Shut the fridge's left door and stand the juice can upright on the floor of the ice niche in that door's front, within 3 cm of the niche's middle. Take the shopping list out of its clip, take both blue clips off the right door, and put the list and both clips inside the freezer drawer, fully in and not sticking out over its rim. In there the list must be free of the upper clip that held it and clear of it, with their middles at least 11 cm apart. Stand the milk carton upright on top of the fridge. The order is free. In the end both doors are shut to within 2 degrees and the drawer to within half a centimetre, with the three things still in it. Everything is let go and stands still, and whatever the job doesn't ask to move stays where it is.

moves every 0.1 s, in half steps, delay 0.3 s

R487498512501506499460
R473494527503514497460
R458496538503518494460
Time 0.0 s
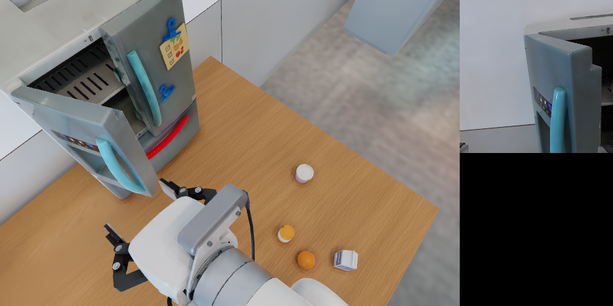C564 R465604280428535560567512573089e576629178

R451496541505522493460
R450496543503522492460
R448494541505522490466
R447492543506522492482
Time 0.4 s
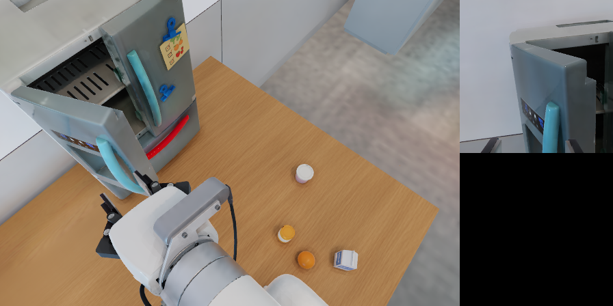C564 R458602288437535570577510564035e565621176

R446494541505520493500
R448494541505520493500
R448490541505522493500
R469494547505514493500
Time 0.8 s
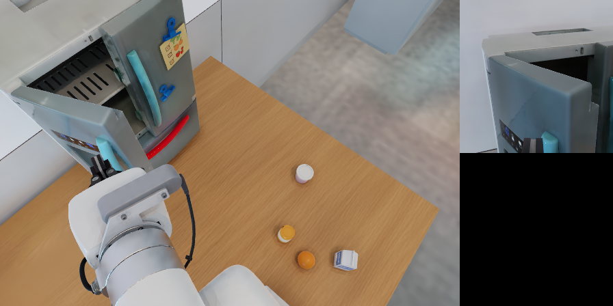C564 R449601297452535580587505550000e546612175

R493494552503508494500
R518500559
R524500559
R527504565
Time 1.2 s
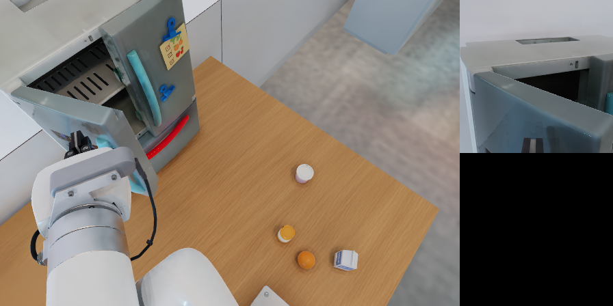C564 R443599308464534587592500539000e532607178

R524504568
R515502567
R508502568
R500504565
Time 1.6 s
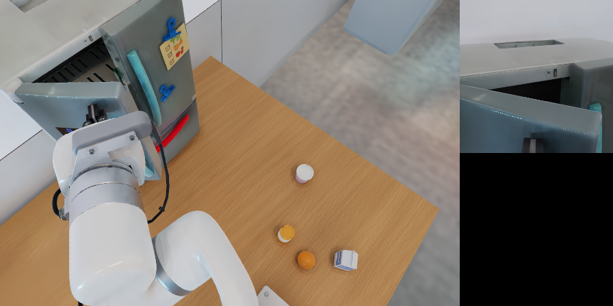C564 R448599320464534587592500539000e528602185

R496504561
R490502552
R488502543
R485500538
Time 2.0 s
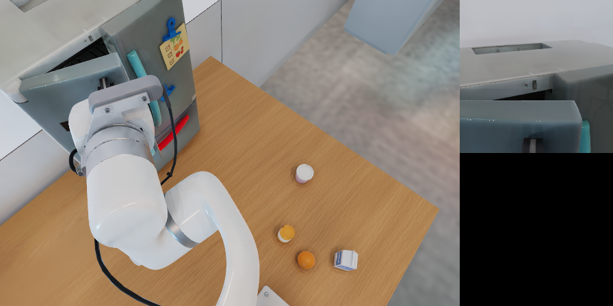C564 R448599333464534587592500538000e526598195

R486500535
R487500525
R491502517
R494500505
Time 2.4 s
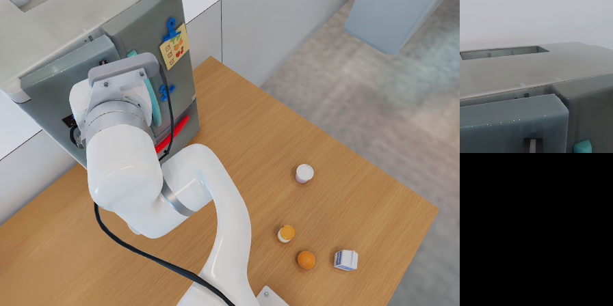C564 R446599342464534587593500538000e523595203

hold
R506492492500498500540
R514484482500498500540
R527472470501502501537
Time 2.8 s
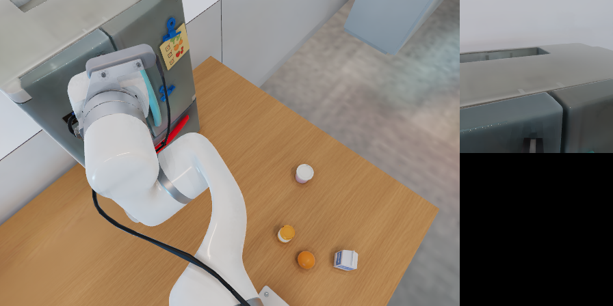C564 R445599344464535587592500538000e522595205

R535466461501502501518
R530468465503500500507
R525474477
R513490488
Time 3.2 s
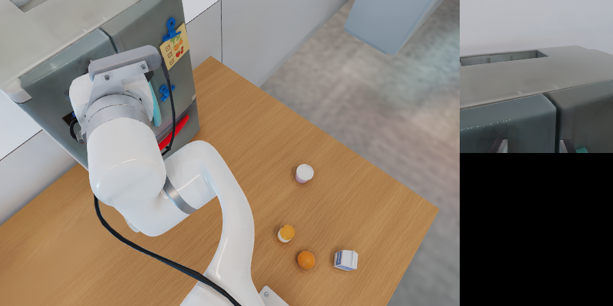C564 R449595338464535586592500539045e525596201

R504496496
hold
hold
hold
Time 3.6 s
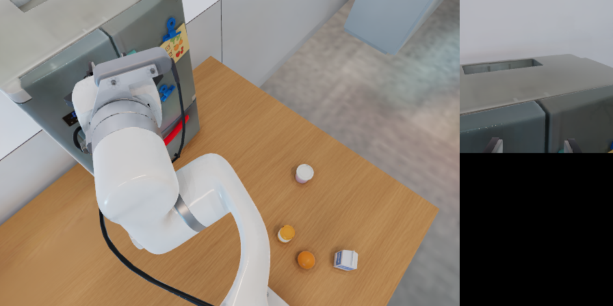C564 R452592335464534587592500539046e528597197

R505510506494502500500e500498503
R522536521483506499500e495496513
R539568537470508497500e490492525
R552598545458510498500e487490536
R553618541446510500500e486488545
R547628525440504503500e486488550
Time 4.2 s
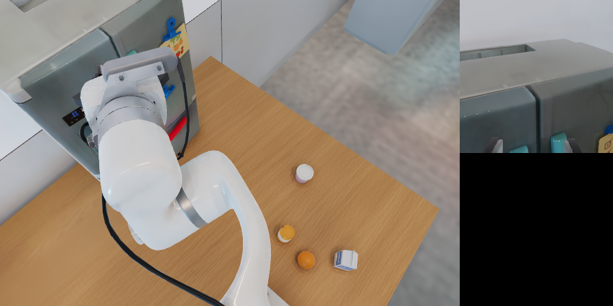C564 R456600338467545583593503535046e527596200

R535626506440498508500e489490553
R520616490441492513500e493492555
R508594479445488517500e496494555
R500568473451486520500e497496551
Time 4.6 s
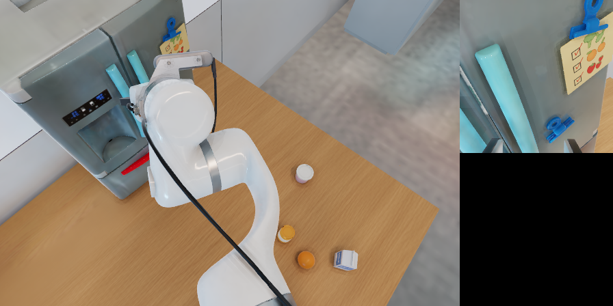C564 R466627342467576556594520528046e524594209

R491544473462486521500e501498543
R488526478474488519500e503498533
R495512488484494512500e502500520
R501504499494500503500e500500508
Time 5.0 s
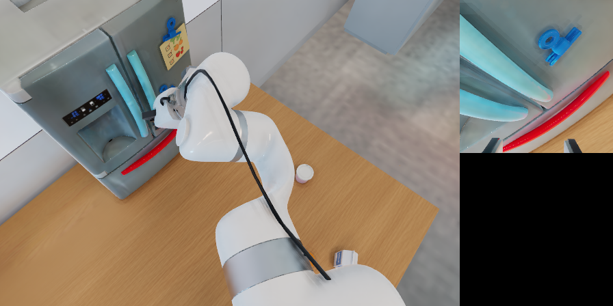C564 R465643336451585521586543526046e524593218

hold
hold
hold
hold
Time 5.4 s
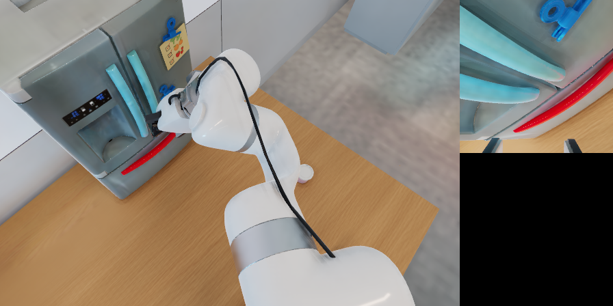C564 R465645334447584514584549525046e524593221

R500508503497498503500e501500510
R495536507489492512500e505500533
R489572512479488524500e511504566
R488604516469488534500e518510594
R491620519467490544500e524520613
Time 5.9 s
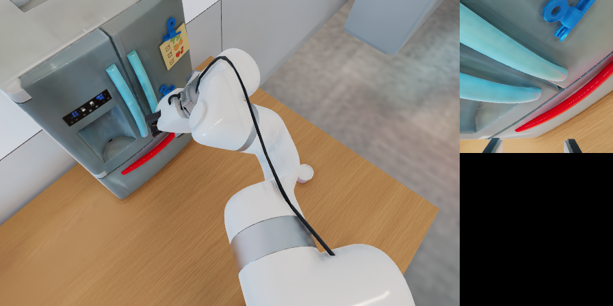C564 R464647335443581510580553527046e525594226

R495622524468494554500e535534622
R488618519470500559500e545548627
R488610522474506561500e548560621
R500602527479514560500e550570611
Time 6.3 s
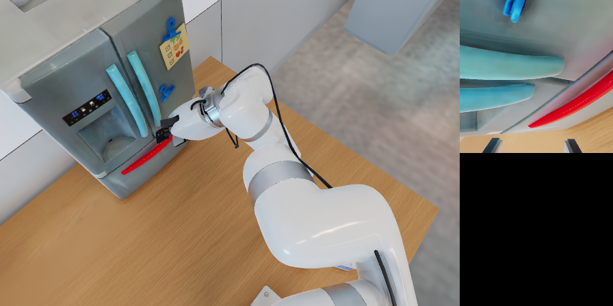C564 R461668339419558490555581520046e530598245

R510592532483522553500e548574594
R516578529485524543500e545568573
R512560522489520532500e534558553
R507538510495512518500e520536531
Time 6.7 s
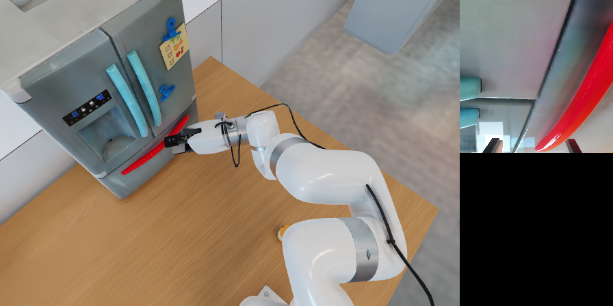C564 R460687346401516495515599506046e539609266

R501516501497504506500e506516513
hold
hold
hold
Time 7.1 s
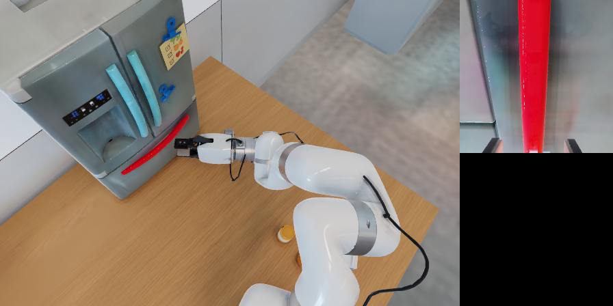C564 R462695349400501504501600500046e544618274

hold
R483500499
R465500500
R449498497
R448500499
R465500500
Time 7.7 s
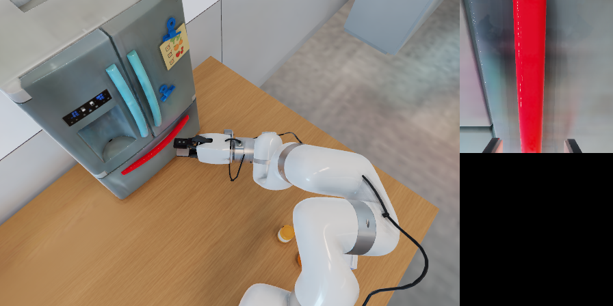C564 R459695349400501505501600500046e543618275

R480498499
R494500503
hold
R499500499500500500460
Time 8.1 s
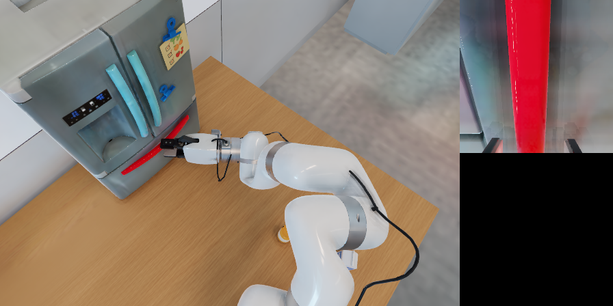C564 R452695350400501504501600500046e541619276

R499500499500500500460
R500500500500500500466
R500500500500500500481
R500498500500500500481
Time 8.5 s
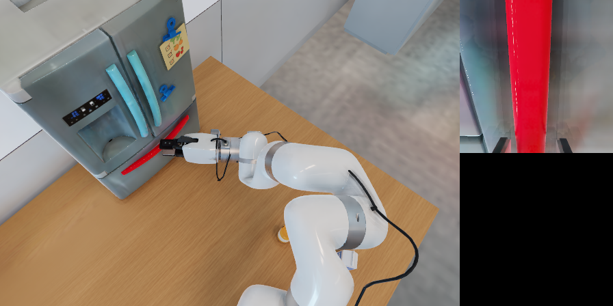C564 R452695349400501504501600500021e541618276

R500500500500500500481
R522500480
R544500460
R543500461
R543500461
R549500456
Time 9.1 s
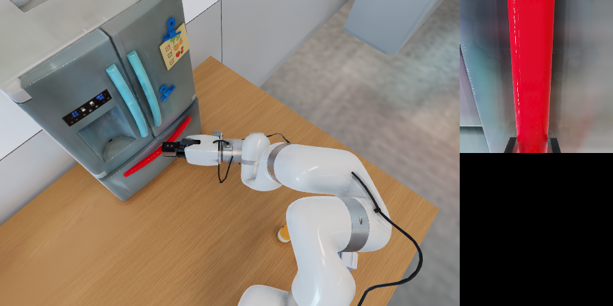C564 R456695345400500504500600500021e542617274

R542500462
R542500462
R544500460
R542500462
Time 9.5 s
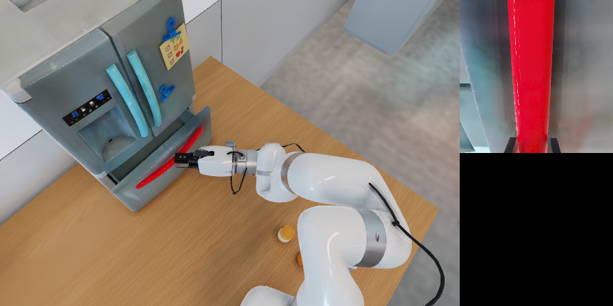C564 R465695337400500504500600500021e545612268

R522500480
R519500485
R521500481
R521500481
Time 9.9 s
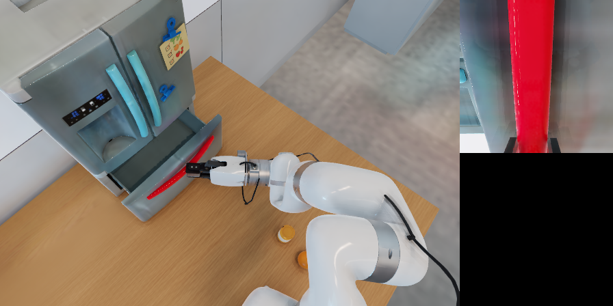C564 R472695331400501504501600500021e546609264

R518500487
R515500489
R510500491
R509500492
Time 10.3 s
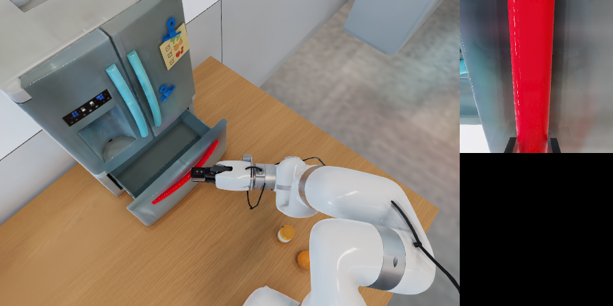C564 R476695327400501504501600500021e547608263

R509500492
R510500493
R509500495
R506500495
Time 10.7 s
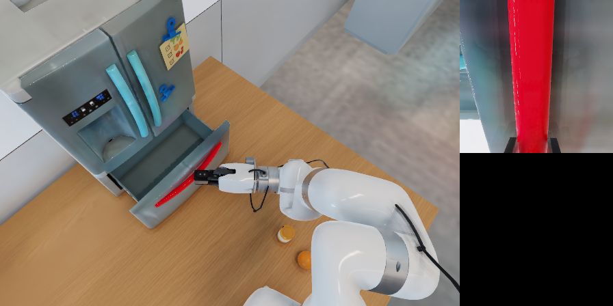C564 R478695325400501504501600500021e547608262

R504500496
hold
hold
hold
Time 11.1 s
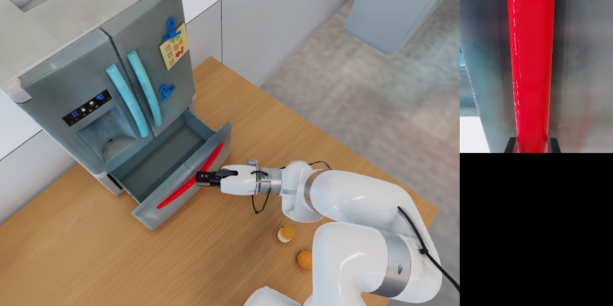C564 R479695324400501504501600500021e548607261

R503500500500500500529
R503500500500500500529
R501500501500500500524
R500500500500500500507
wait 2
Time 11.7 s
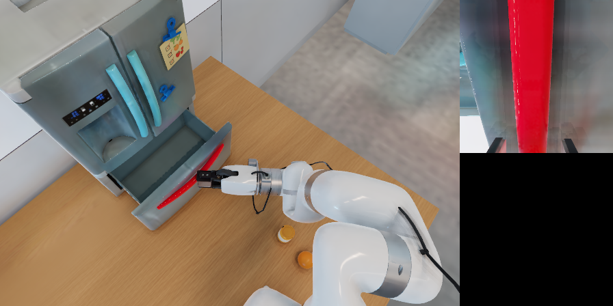C564 R480695324400501504501600500047e548607261

hold
R510490491
R521480481
R528454477
R528430474
R516412494509502498540
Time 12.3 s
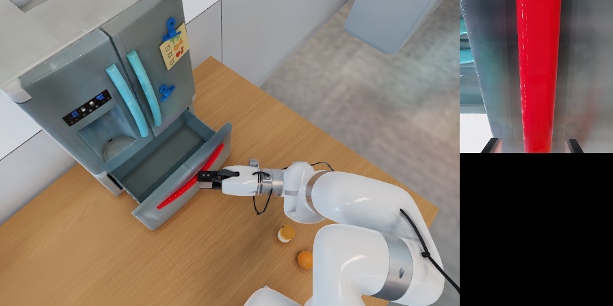C564 R482693322400500504500600500048e546605257

R502404511516504494540
R494426527526506490530
R494450535532508487511
R493460536532508487500
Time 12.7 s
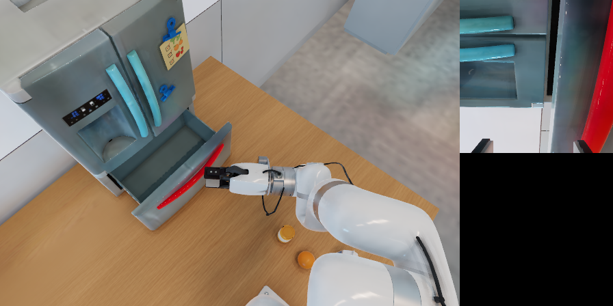C564 R485675321400501506501600504078e541599246

R493460536535508488500
R493460536533508489500
R491460538533508489500
R490460536533508489500
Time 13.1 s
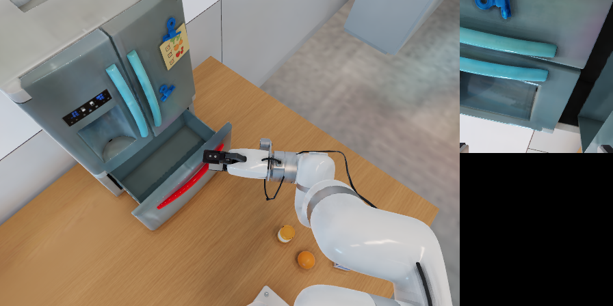C564 R484666329401508514511595528089e535595238

R490460536532508487500
R491460538533508486500
R491458535533508489500
R491460535533508489500
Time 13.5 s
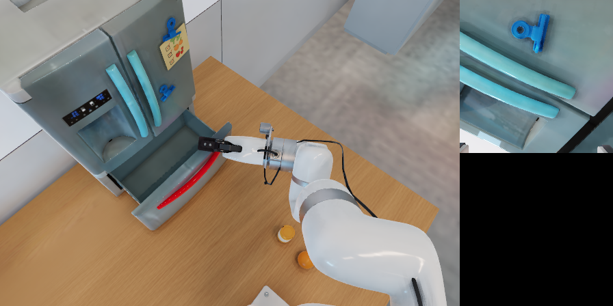C564 R483658337403512523522584549089e531594234

R491462538532508487500
R491460538533508489500
R490458536533506489500
R490460536530506489500
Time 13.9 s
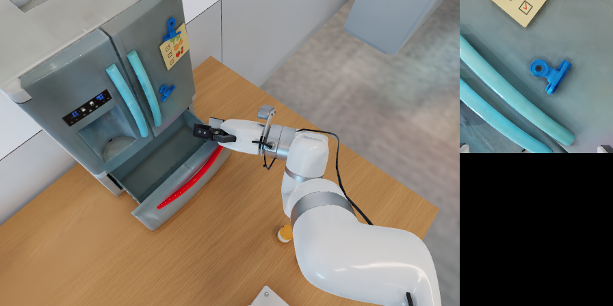C564 R482650345407514533533567566089e528593231

R490458536533508489500
R490460536533508489500
R490460536530508489500
R490460536532508490500
